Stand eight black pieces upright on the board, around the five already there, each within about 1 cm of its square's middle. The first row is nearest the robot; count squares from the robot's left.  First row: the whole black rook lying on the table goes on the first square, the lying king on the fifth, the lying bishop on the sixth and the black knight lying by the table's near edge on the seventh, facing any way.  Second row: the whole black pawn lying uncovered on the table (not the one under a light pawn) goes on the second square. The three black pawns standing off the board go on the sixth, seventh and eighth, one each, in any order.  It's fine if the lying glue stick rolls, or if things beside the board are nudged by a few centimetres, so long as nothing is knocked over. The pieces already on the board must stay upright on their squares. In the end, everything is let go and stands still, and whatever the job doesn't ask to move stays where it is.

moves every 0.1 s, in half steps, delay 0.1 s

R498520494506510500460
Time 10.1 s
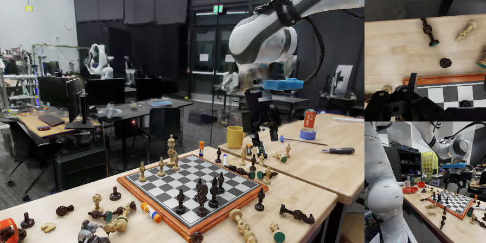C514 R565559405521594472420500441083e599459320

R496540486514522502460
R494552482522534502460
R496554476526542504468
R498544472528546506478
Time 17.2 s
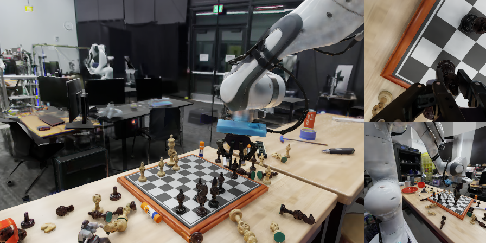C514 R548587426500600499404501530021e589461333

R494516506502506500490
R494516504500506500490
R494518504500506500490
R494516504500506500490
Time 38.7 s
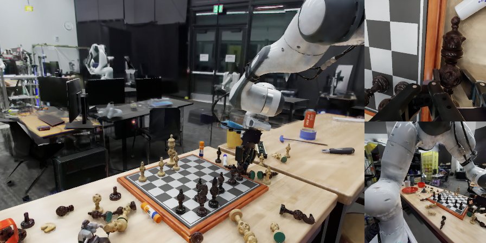C514 R561602451475594477568534565030e583476365

R500502502500502500469
hold
hold
hold
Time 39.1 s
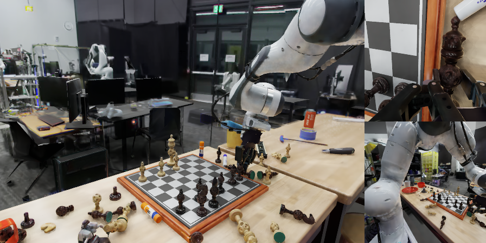C514 R561602451475594477569534564030e583476365

hold
hold
R500500500
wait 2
R502492498
R504482498
R508472498500502496490
R510460498502504494490
R516456502508512486490
R520458504514518478490
R524468502518522470490
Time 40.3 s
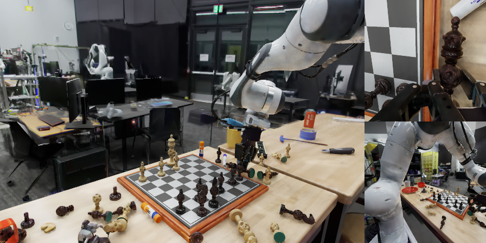C514 R562599453476595480573531561030e583475364

R524478500518524468490
R522492498518524468490
R522500500520524468490
R520508500518520472490
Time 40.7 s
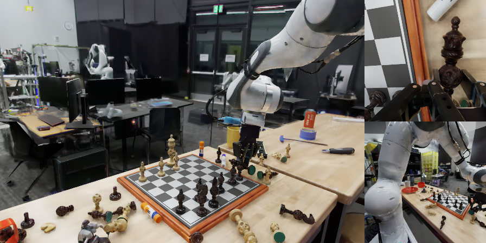C514 R563598455488599492584515552030e581472359

R516510498514516476490
R514504496510510484490
R514502496506504488490
R516502498504502492490e480500490
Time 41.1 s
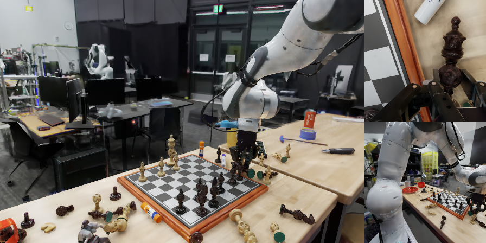C514 R564601456497600499589503545030e579472358

R516502498502500494490e478502492
R510502500
hold
R500502504
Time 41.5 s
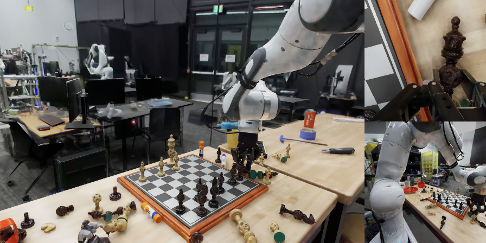C514 R566602455499600500590501543030e577472357

R502500504
R502500506e480506498
R502500504500496498514e476506498
R500500504500496498514
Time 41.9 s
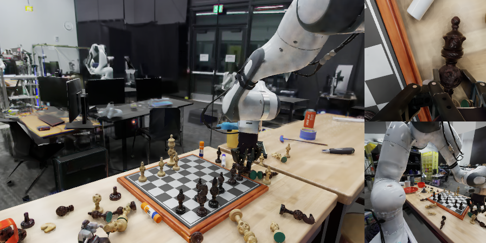C514 R566602455500600500590500543030e576472356

R498500502500496498514
R498500502500498500508
R502502502486498494500
R504504502474500488500e454538530
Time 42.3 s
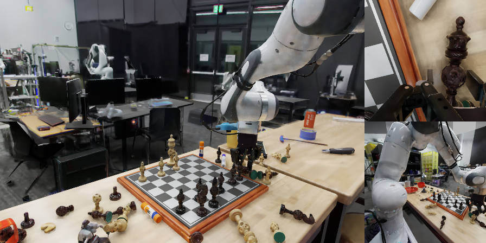C514 R566602455501600500590500545044e573473356

R502504504466500484500e440550540
R498506510466500482500
R496508512476500486500
R498508512486500490500
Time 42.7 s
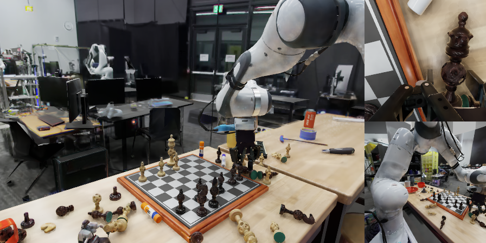C514 R566603454506599486589501545044e568477360

R502506506492500494500
R504498502494502496500
R502494498
R502492498
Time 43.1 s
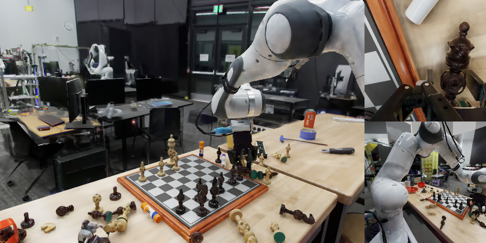C514 R566604455509598483589500545044e565481363

R500494498
hold
hold
hold
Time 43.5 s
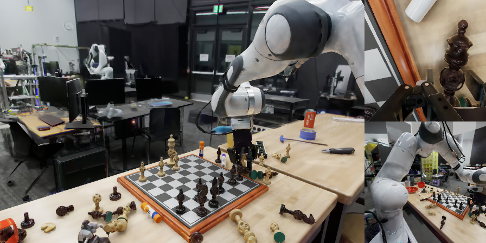C514 R566603455509598481589500545044e565481363

hold
hold
hold
hold
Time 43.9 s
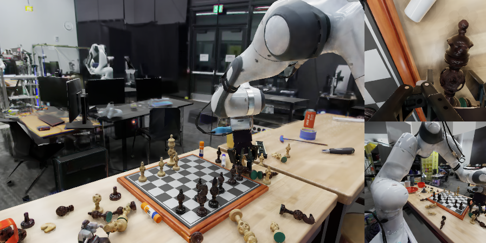C514 R566604455510598481589500545044e565481363

hold
R500500500500500500460
R500500500500500500460
R500500500500500500460
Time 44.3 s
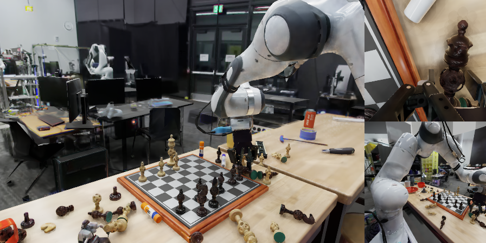C514 R566603455510598481590500544036e565481363

R500500500500500500468
R500500500500500500469e478506492
R500500500500500500469e474508492
R500478504502494506469
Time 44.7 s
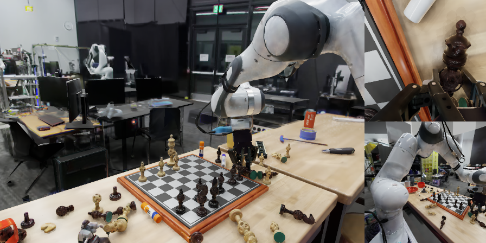C514 R566603455509598481590500543030e565481363

R500458508504490514490
R502434510508484528490
R504416510512482540490
R504406500516480548490
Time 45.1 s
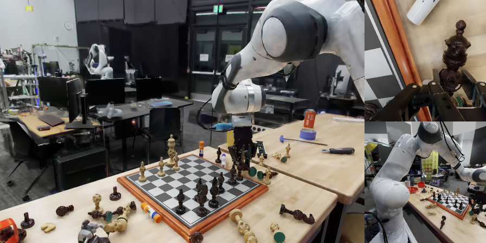C514 R566599457505598483588504547030e565480361

R504406488518478552490
R504414470522478554490
R500424456524478554490
R498436446528478552490
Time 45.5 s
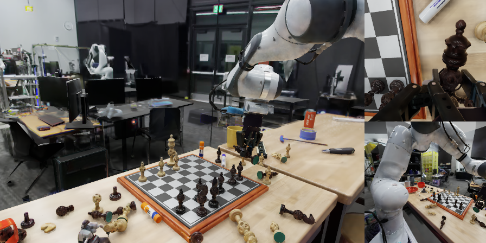C514 R567587459484598490580519557030e574473356

R494442438530478552490
R492448434532478550490
R492450430534478550490
R490452428536480548490
